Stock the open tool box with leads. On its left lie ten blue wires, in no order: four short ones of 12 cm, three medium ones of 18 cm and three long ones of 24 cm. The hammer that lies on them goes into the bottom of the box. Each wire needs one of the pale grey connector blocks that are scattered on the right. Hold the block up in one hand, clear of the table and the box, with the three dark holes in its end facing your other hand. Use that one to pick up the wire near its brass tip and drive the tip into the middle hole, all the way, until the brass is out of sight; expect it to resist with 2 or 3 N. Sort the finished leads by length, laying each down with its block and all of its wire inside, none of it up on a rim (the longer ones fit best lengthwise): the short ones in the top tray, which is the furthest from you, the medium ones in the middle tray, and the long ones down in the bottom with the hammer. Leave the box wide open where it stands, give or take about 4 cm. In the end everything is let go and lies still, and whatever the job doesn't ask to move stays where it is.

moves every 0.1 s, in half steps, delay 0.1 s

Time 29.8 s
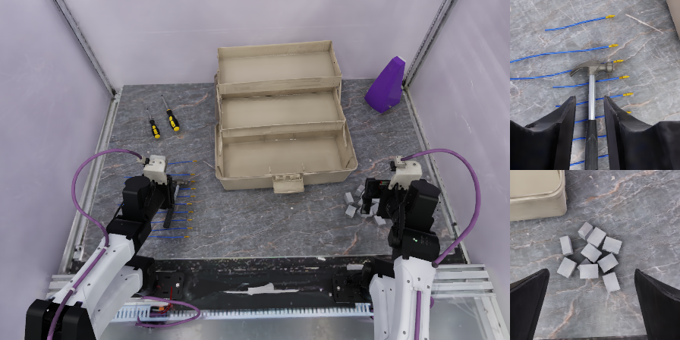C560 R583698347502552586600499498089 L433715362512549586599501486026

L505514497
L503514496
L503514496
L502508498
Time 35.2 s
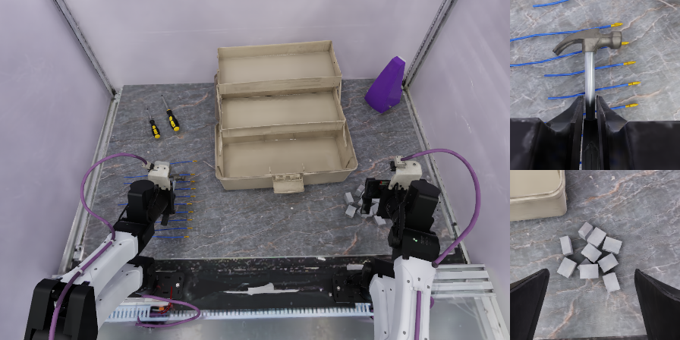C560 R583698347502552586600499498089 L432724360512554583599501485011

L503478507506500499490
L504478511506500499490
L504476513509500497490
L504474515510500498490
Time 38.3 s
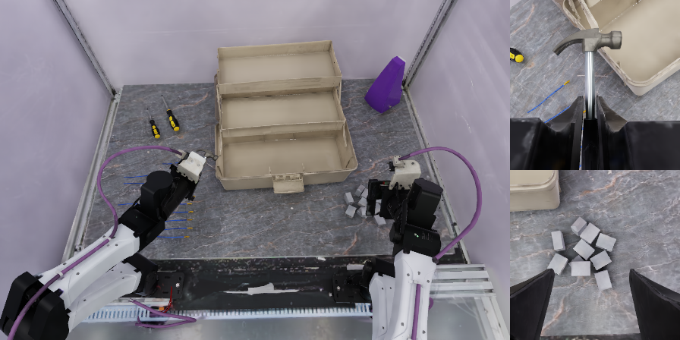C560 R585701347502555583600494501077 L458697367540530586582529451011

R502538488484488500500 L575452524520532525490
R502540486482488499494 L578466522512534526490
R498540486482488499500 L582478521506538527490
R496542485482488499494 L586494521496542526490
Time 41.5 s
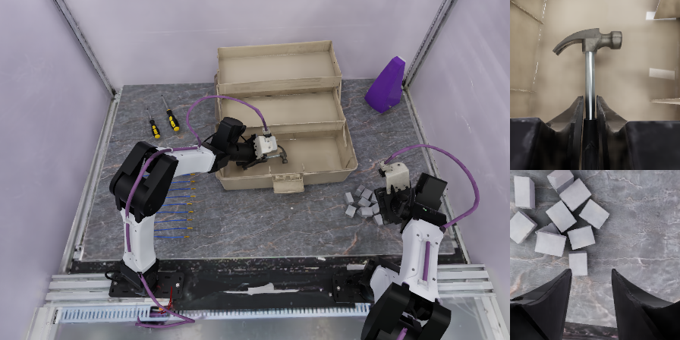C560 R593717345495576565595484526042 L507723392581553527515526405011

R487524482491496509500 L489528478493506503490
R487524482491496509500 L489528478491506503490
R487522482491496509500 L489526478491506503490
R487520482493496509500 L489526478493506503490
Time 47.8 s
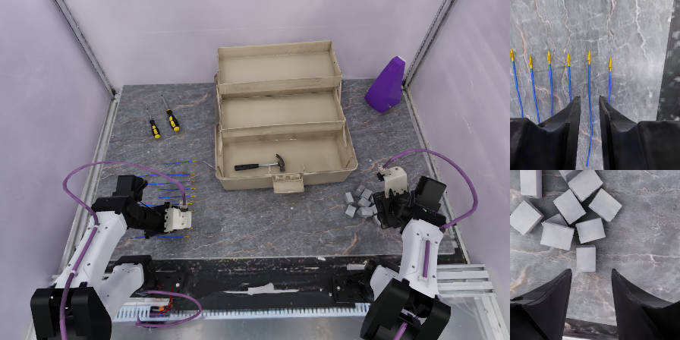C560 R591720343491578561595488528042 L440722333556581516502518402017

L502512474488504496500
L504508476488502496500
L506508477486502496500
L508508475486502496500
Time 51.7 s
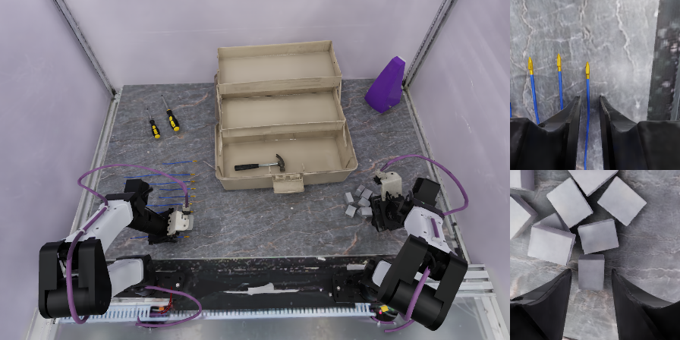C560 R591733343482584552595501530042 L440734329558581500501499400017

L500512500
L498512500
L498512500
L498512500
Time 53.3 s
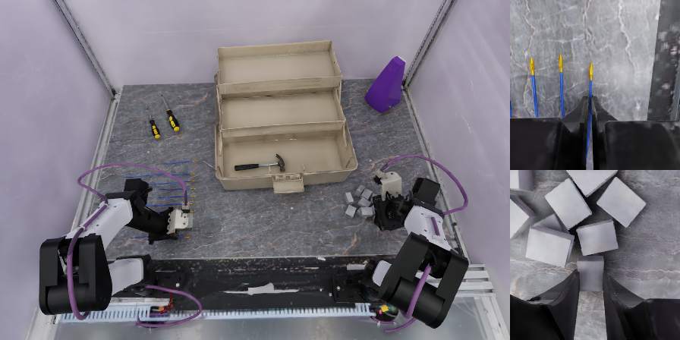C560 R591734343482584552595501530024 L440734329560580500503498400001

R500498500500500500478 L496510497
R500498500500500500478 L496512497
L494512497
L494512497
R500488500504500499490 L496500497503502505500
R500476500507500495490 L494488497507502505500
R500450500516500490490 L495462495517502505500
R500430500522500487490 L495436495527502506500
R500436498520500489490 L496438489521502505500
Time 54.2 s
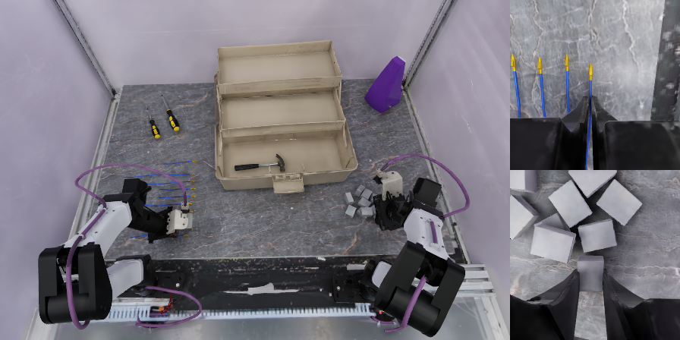C560 R591730343485582556595497530024 L440731330559580506503505400001

R498452498513500492490 L496450487513502506500
R498474498 L496470489
R500486500 L495482493
R501488504 L494486497
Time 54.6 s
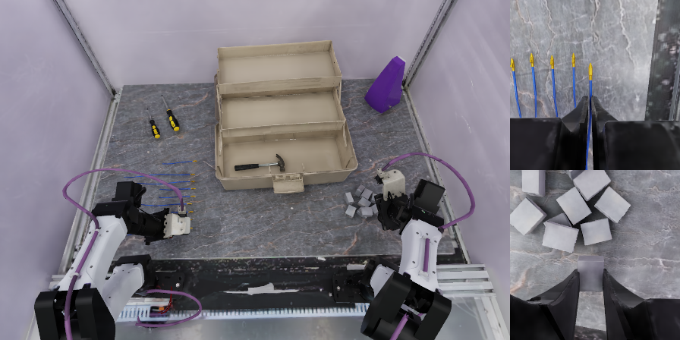C560 R590724342488578561595491530024 L441725329559580513503514401001

R503486509 L494488501
R505484509 L495486505
R505484509 L495486507
R505486509 L495488505
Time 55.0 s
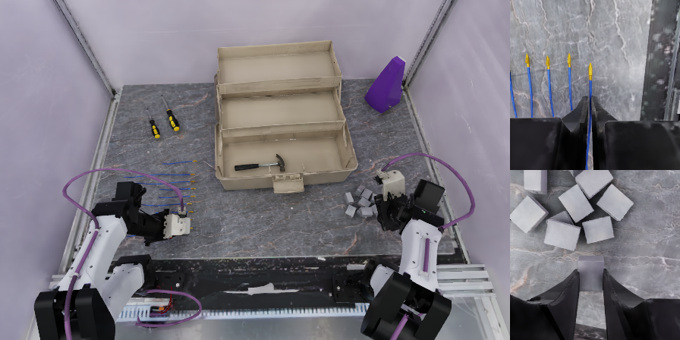C560 R590724342488579560595492530024 L441725329559580512502513401001

R503490507 L493496503
R502496502 L494500497
L496502499
L498500500
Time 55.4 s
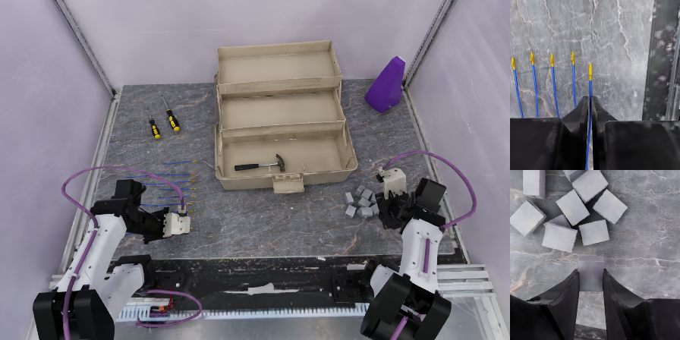C560 R591722343488578562595491530024 L440724329557581512502514401001

hold
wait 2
R482494501501512506490 L523488510495496495500
R463488504500522512490 L547478513489492490500
R446474510503536521490 L570468517480486487500
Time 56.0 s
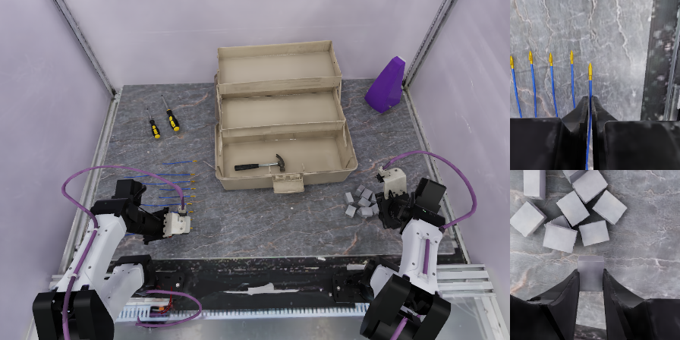C560 R589721344488576563595491529024 L442722329558581510501512401001

R440470509502548527490 L580466518474476484500
R444472508499558532490 L586464519469468481500
R446472508499564534490 L588462520469464481500
R448472508499566534490 L592460520467464481500
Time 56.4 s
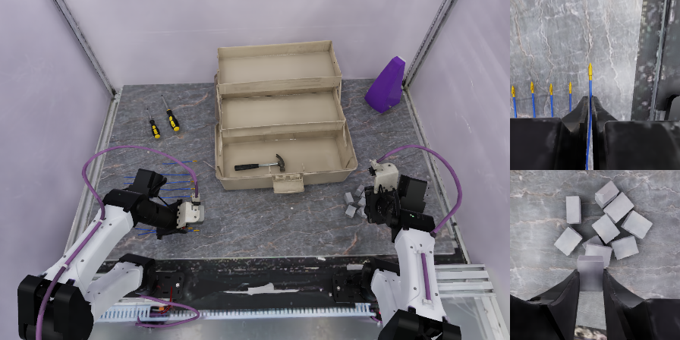C560 R578716346487573567598501519024 L452719329560580503506499400001

R450470510501568535490 L594456522467466479500
R451470513503570535490 L596456523467466479500
R455468517503572535490 L598456521467468479500
R457470520503572535490 L602454518467470477500
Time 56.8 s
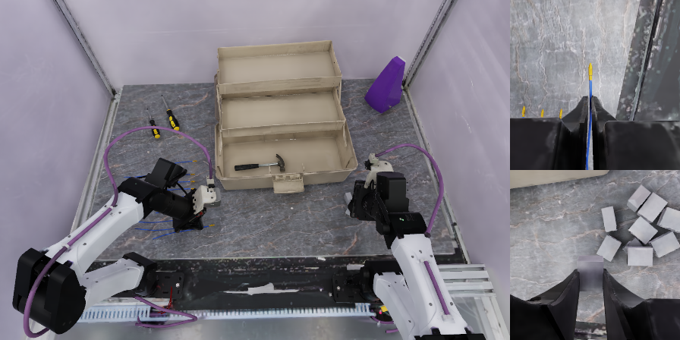C560 R567712346488571569598518499024 L464714331564577499520482404001

R458472522503572535490 L605452516465472476500
R460470524507572535490 L604450518465472476500
R460472524507572533490 L605448516465474478500
R460470526509570534490 L605448516465474478500
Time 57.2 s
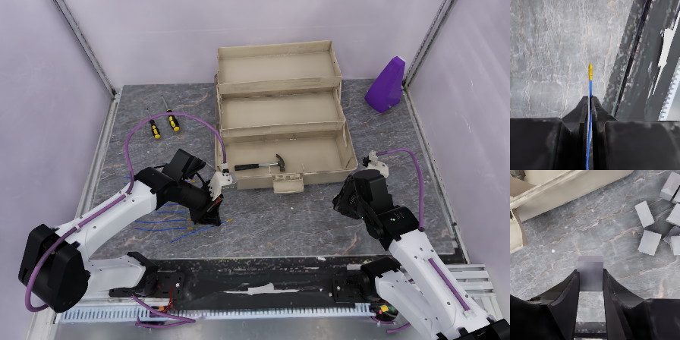C560 R556707347491569572591535478024 L476709332568573494530465411001

R459464530513570534490 L605448514465476478500
R461462532515570535490 L603448514463476478500
R461462532515570535490 L603448514463478478500
R461462532517568535490 L605448514465480478500
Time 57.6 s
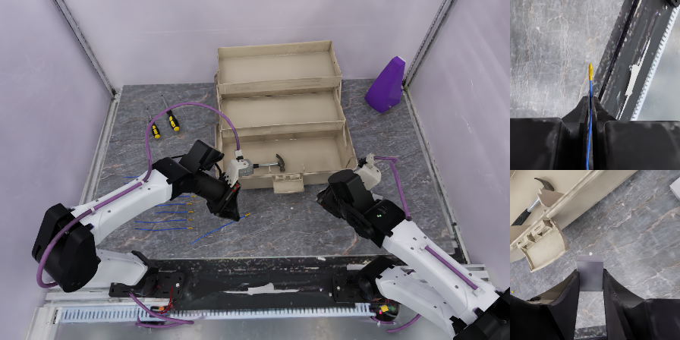C560 R545702349495567574577550460024 L489704334572568490538448423001

R461462532519566537490 L605448514467482479500
R477468529518558529490 L600456521472486482500
R492474527517550523490 L591462528480490483500
R506478525516542515490 L578470530488492486500
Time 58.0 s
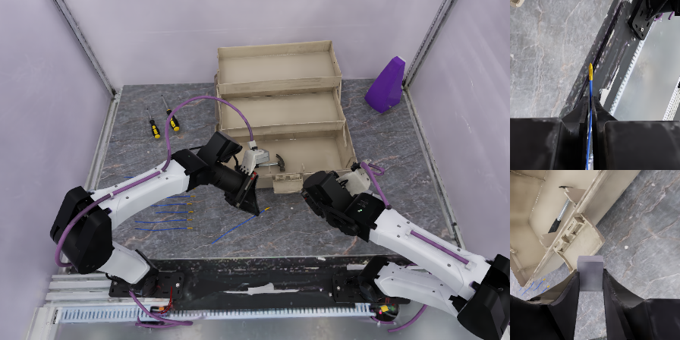C560 R535699350499565576558562447024 L502699336576563486542435437001

R509484522513534510490 L567476526492496487500
R512490516512526504490 L552478516496498487500
R514492514510522502490 L544482517500500488500
R516494515509518497490 L538484516502500488500
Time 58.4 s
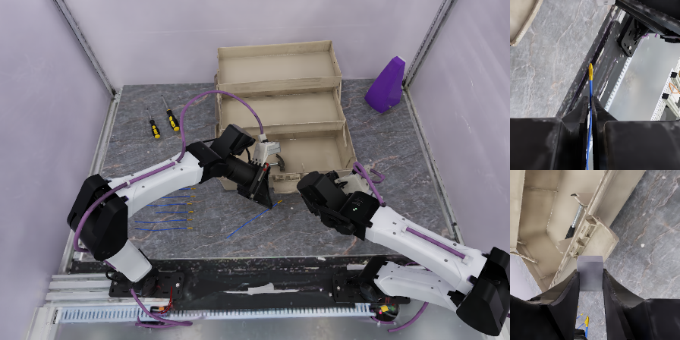C560 R534697352502563577547568443024 L510698339577562486544431442001

R516494515509516495490 L538484518504502488500
R514494514509514495490 L538486518504502488500
R514494512509514495490 L536488518506502489500
R514496512509514495490 L532488517505502491500
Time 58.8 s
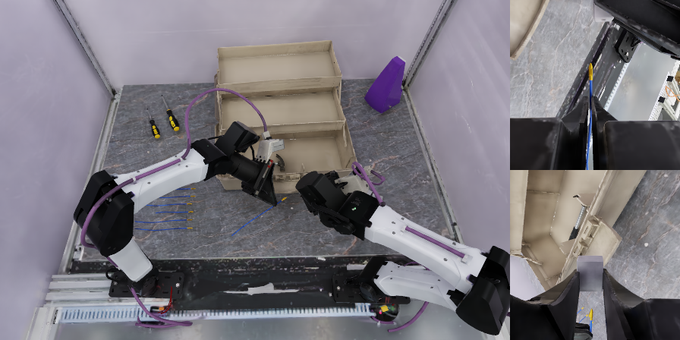C560 R533696352503563578544569442024 L513697341578561486544430444001

R514494512509514495490 L528488516505502491500
R514496512507514493490 L524486516505502491500
R516496513507512493490 L518488513505502491500
R515498510507510493490 L515490508503502492500
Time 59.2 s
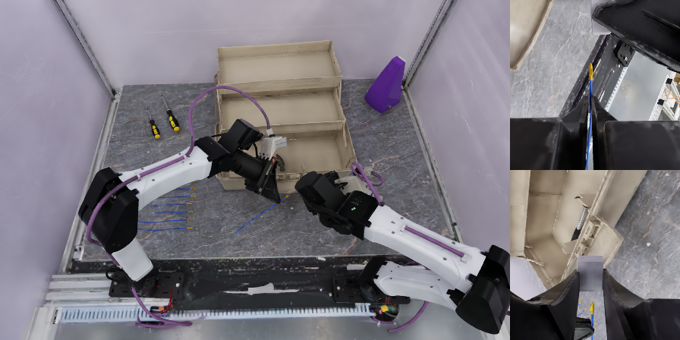C560 R533696353504563578542570442024 L515697343578561486544430444001

R515498506507508493490 L513490508503502492500
R512498504505506495490 L513490508503502492500
R508502501 L513492506503502492500
R506504501 L511494506503502492500
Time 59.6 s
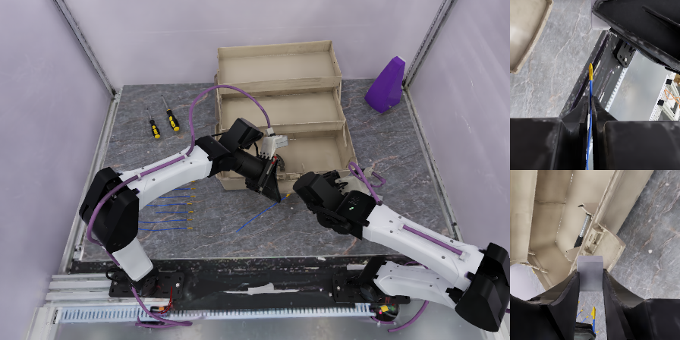C560 R535695353508560580542571443024 L515697343579560486544430443001

R502504500 L509492505503502492500
R500504498 L508492503503502494500
R500504498 L504496503
R500504498
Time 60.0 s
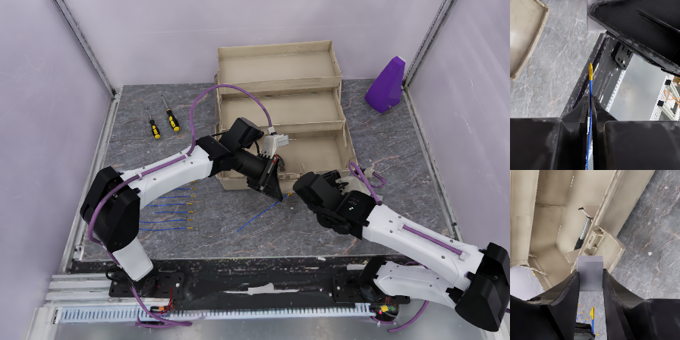C560 R535695354509560580542571443024 L516696344580558486541430442001

hold
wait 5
L504498501
L510496503
L513494506
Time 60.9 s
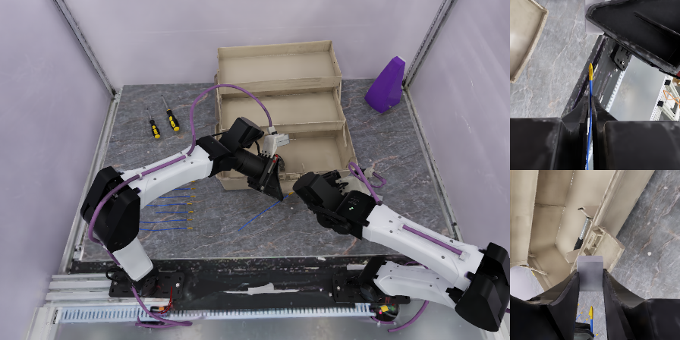C560 R535695354509560580542570443024 L517696344580558486541429442001

L516494504
L514498502
L514500502
L514504502
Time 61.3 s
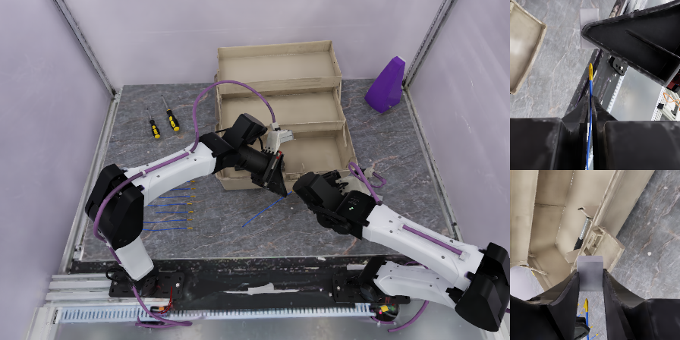C560 R535695354509560580542570443024 L519694346581557487539430441001

L514504504495498503500
L508506499495498505500
L505506497495498505500
L501504494
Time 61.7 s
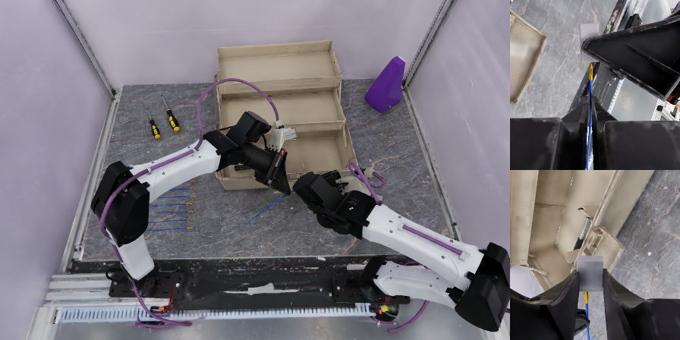C560 R535695354509560580542570443024 L522694348581557487539429441001

L497504491
L497504491
L497504491
L497504493
L496504497
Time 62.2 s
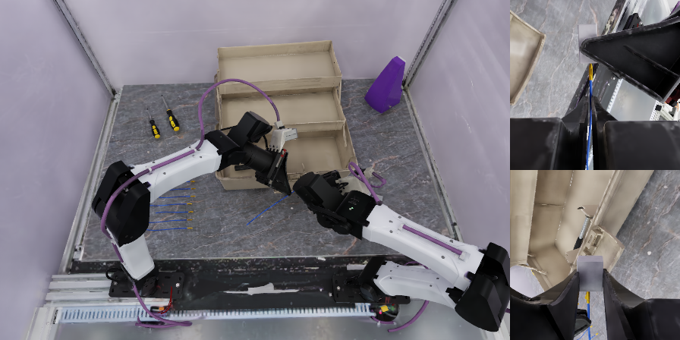C560 R535695353509560580542570442024 L522694347581557486540429442001

L498502502
hold
hold
hold
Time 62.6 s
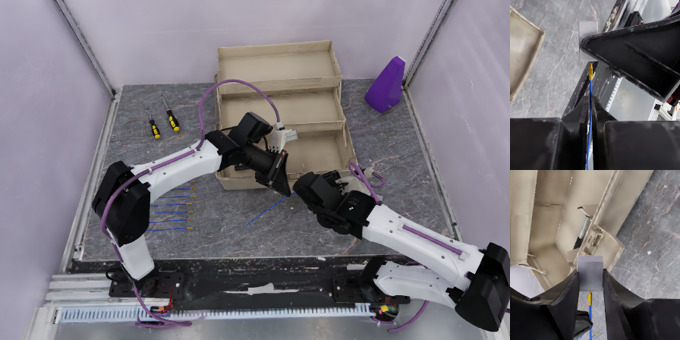C560 R535695353509560580542570442024 L522695346580558485541429443001

hold
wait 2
R496502497
R493502495500496500490
R489500492
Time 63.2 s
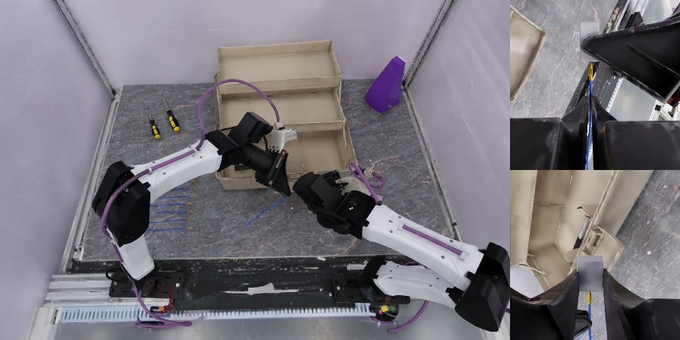C560 R535695353509560579542570442024 L522695347580558486541429443001

R487500490500494500490
R487496492502494500490 L504500503
R491496495 L507500505
R490496497 L513498510
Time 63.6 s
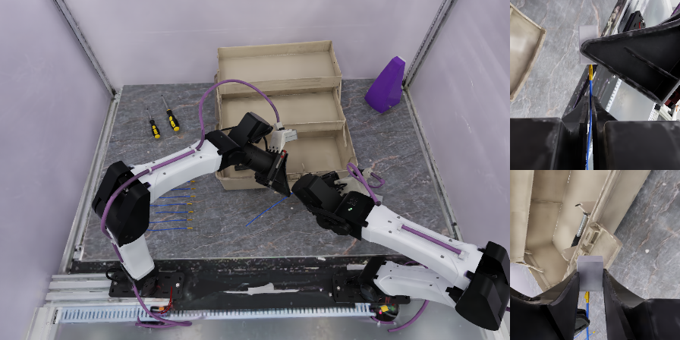C560 R534696353508560579543570443024 L521695346580559486542429443001

R492496497 L518498515
R490494497 L520498517
R488494496 L521496519505500495500
R484492496501494506490 L523496522507498495500
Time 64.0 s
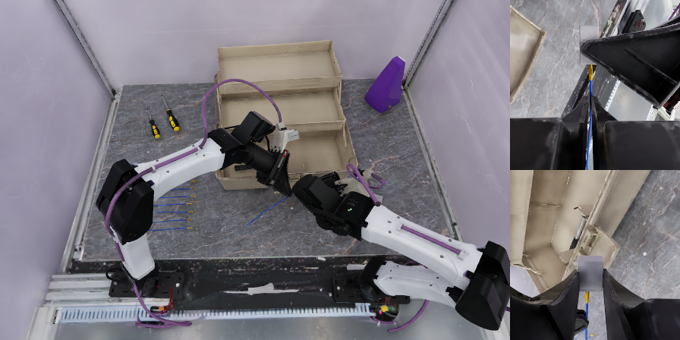C560 R535696353510560580544569442024 L522695346579559484542429444001

R484492498501494506490 L523496524507498495500
R482492497499494508490 L521496523509498493500
R482490497501494508490 L519494523509498493500
R482490497501494508490 L519494523511498492500
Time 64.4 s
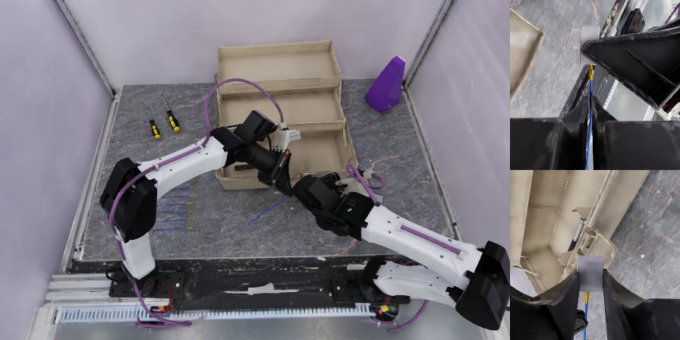C560 R536697353511559580545568443024 L523695346578560482543428445001

R482490499501496508490 L519494523511498492500
R484490500501496508490 L520494525511498492500
R484490502501496508490 L520494525513496492500
R484490502501498508490 L518494525513496492500
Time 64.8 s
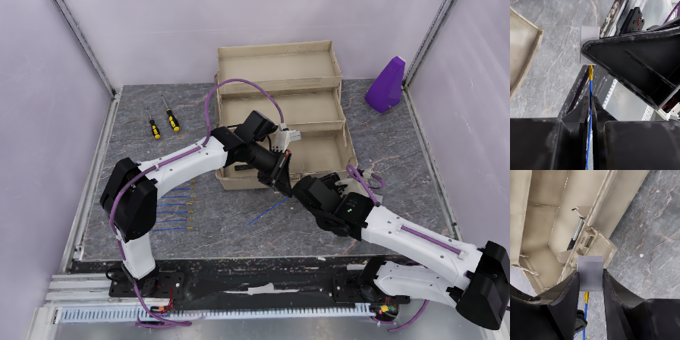C560 R536697352511560580546568443024 L523696346578560481543428446001

R484490502500498510490 L518492525513496492500
R484490502500498510490 L518492525513496492500
R484490502500498510490 L518492525513496492500
R484490502500498510490 L518492525513496492500
R484490502500498510490 L518492525513496492500
R484490502500498510490 L518492525513496492500
R487488506500498510490 L509492520513498492500
R493490509500498510490 L502492512513496492500
R496488512500498510490 L495494507513496492500
R498488512500498510490 L489494504513496492500
R498490512503498509490 L484494500513498492500
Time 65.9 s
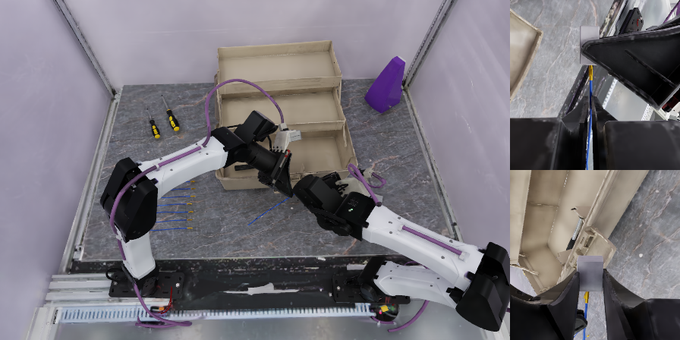C560 R536697352510560579546568442024 L523695346578559482542427446001

R500490514503500507490 L486496502511498496500
R502494514503502505490 L484498498509498497500
R504496515503504505490 L483500495507498497500
R504496513504504503490 L488500496507498497500
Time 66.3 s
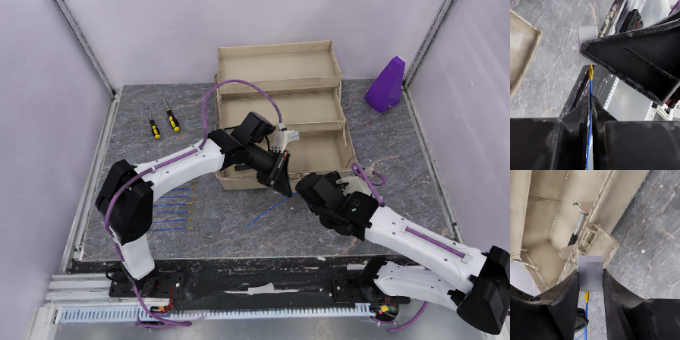C560 R535696352507561579546568443024 L522695346579558483541428444001

R506494513506506503490 L494498501507498497500
R508494515506506503490 L498498502
R508496513506506503490 L497500504
R506496511504506501490 L495500503
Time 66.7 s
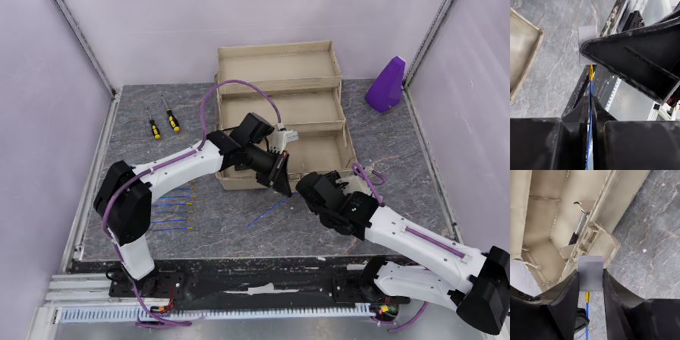C560 R535696353506561579545569443024 L522695346580558485541429443001

R505496507 L494500499
R514504502501504494490 L491500493
R516504502501504492490 L490502488
R516504502499504494490 L489502490
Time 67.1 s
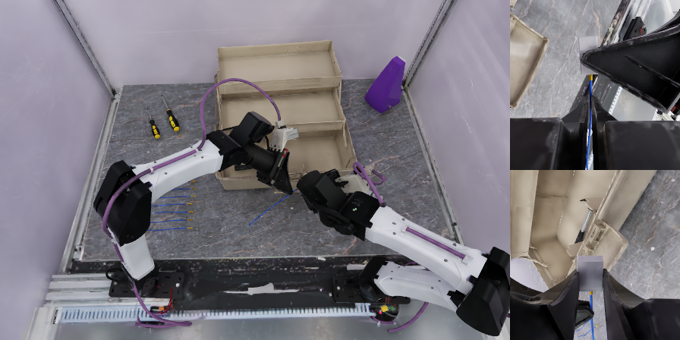C560 R534695354503560580543571444024 L523695348581558488541430442001

R516504502499504494490 L490502488
R514504500499504494490 L490502488
R510504500499502494490 L490502486
R510504500499502494490 L490502486495504503500
R512504500499504494490 L490502486493504503500
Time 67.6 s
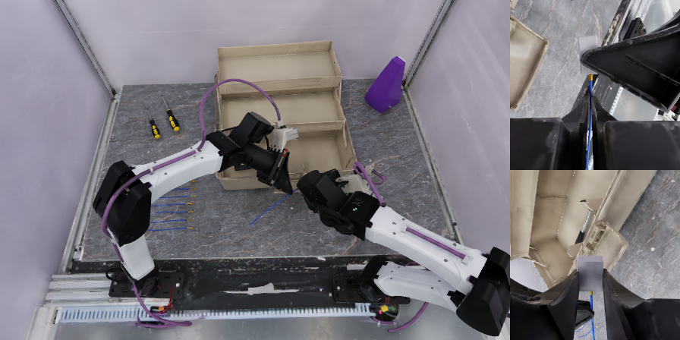C560 R534695354503560580543571444024 L523695348581557489541430441001

R510504500501502494490 L490502486493504503500
R510504500501502494490 L492500487493504503500
R508504499501502494490 L492500487495504503500
R508502499 L494500489
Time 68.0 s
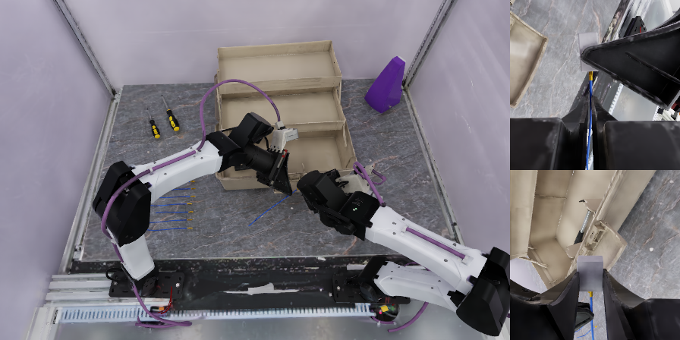C560 R534695354504560580543571444024 L522695347581558487541430442001

R506502501 L497498493
R504504499 L502496500
R502504498 L505494507
R501506496 L507492507505498497500
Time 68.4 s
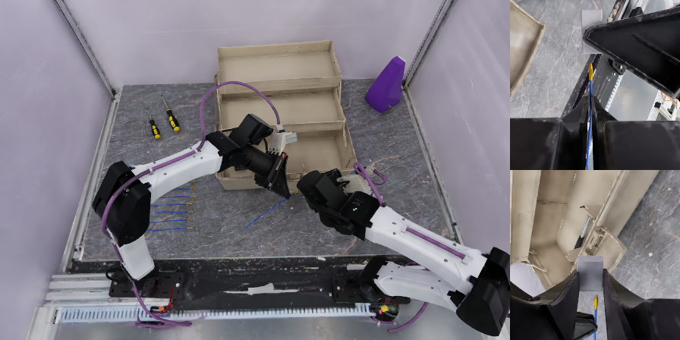C560 R535695354506559581543571445024 L521696345579559484542429443001

R499506496 L507494509
R499506496 L507494507
R499506496 L505494509
R500506498 L505494509
R500506498 L505494507
R500504498 L503496505
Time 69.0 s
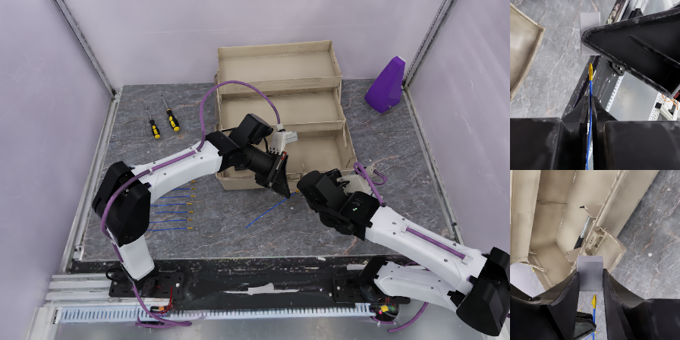C560 R535695354507559580543571444024 L521695346580559485541429442001

R499504496 L502498502
R497504495 L499500504
R498504498
hold
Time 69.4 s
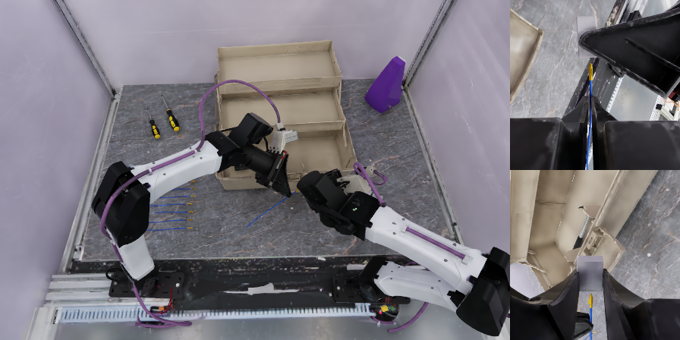C560 R536695354507559580544570444024 L522695346580558486540429442001

hold
hold
hold
hold
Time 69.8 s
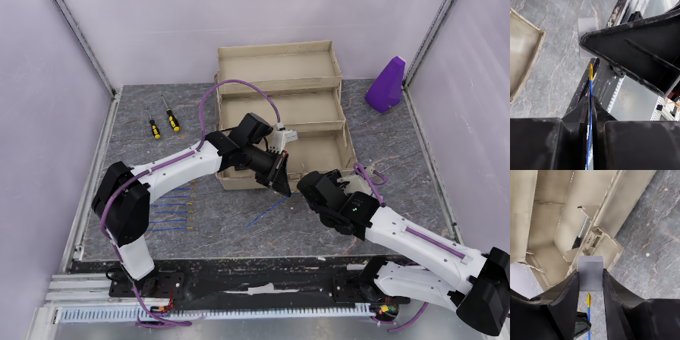C560 R536695354507560580544570444024 L522695346580558486541430442001

L502502502
L504502503
L504502503
L504502503
L504502503
L504502503
L504502503
L504502503
L504502503
L504502503
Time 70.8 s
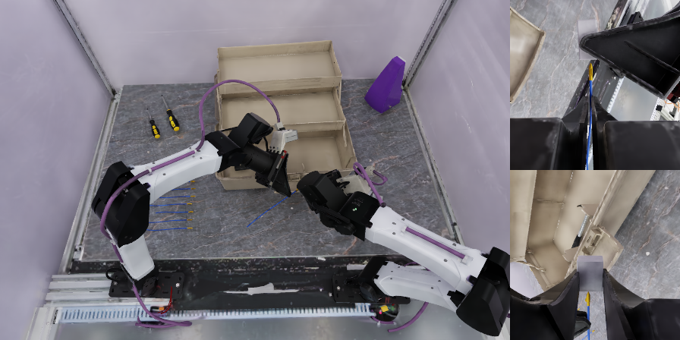C560 R535696354506560580544570444024 L522695346580558486541430442001

L502504502
L500506502
L500510500
L500508500
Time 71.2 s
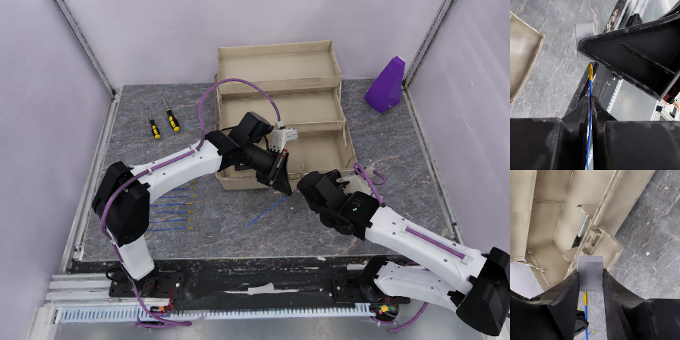C560 R535696354506560580544570444024 L522694347580558487541430442001

L500506498
hold
hold
hold
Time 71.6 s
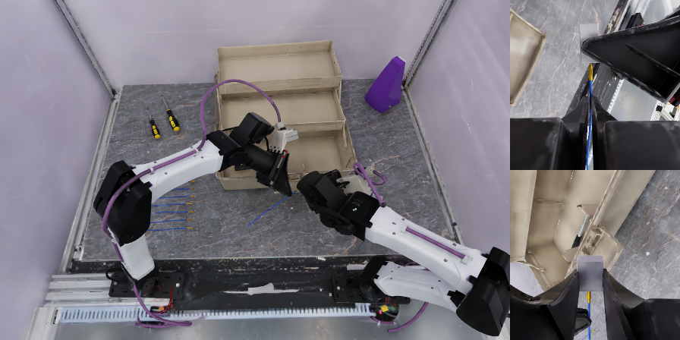C560 R535696354506560580544570444024 L522695347580558486541430442001

R496498497
R492498497500498500490
R491498495
R489498494500496500490
R489498494
R492498497
R494498497
R494498497
R494498497
R496498497
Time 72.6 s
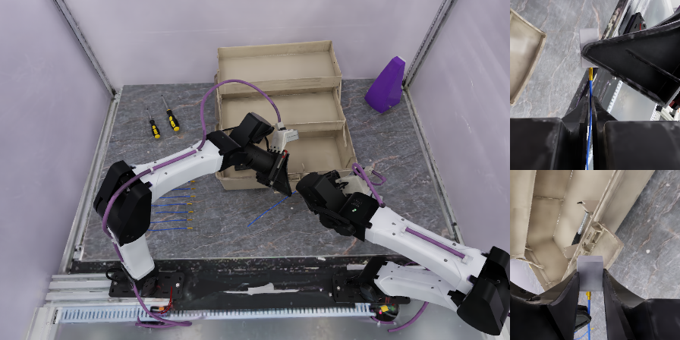C560 R534696353505560580545570445024 L522695347580558486541430442001

hold
hold
hold
L505498505
L511498510
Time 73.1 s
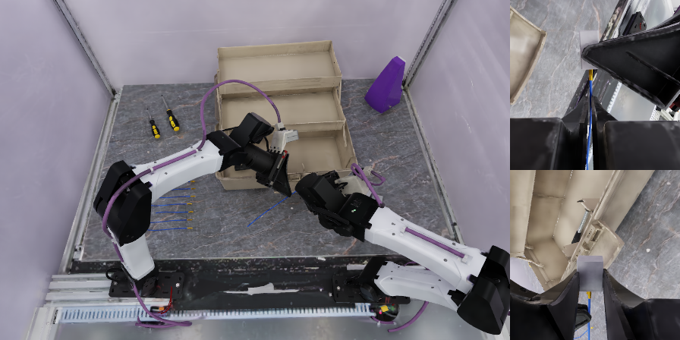C560 R534696353505560580545570445024 L522695347580559486542430442001

L516498513
L520498517
L520496517
L519494519
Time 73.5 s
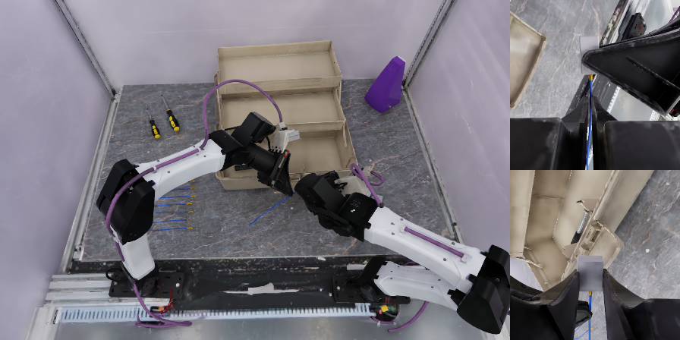C560 R534696353506560580546570445024 L523696347580559485541429443001

R496496501 L519494521
R492496501 L519492521
R490494500499498506490 L515492519
R488494500499496506490 L513492518507498497500
